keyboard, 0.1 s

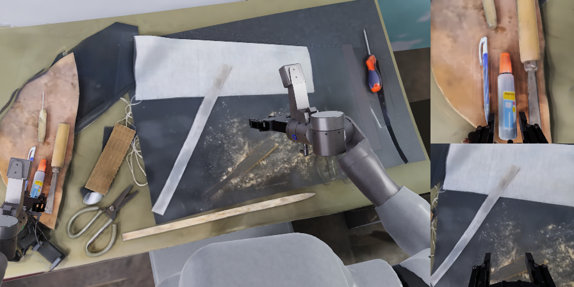R 120 1135 320, -44 83 33, 89 37 25, 49. L -480 1238 143, -7 89 44, 98 14 -12, 35. Camera 1301, 0 97 22, 100 0 0

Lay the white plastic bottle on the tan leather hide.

-
